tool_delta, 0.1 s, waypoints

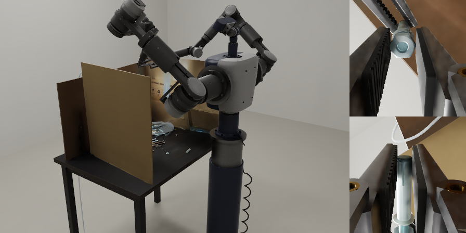R -200 392 1953, -91 20 -35, 35 83 -43, 10. L -189 355 1891, -26 54 80, -23 77 -59, 17. Camera 870, 0 34 94, 100 0 0

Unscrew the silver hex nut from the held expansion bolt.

R500500500499500500490 L500499499501500428495
